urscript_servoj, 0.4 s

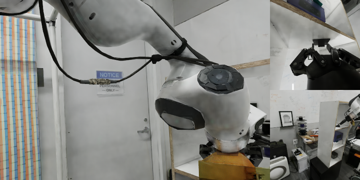R joints -63 21 46 -121 59 158 -104, 657 -161 26, 63 35 -69, -48 88 0, 58. Camera 157 -448 238, 56 83 4, 83 -55 -7
servoj([-1.1003, 0.3737, 0.8103, -2.1081, 1.0220, 2.7497, -1.8108])
rq_move(88)

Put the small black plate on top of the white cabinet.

servoj([-1.1004, 0.3698, 0.8129, -2.1110, 1.0280, 2.7563, -1.8082])
rq_move(215)
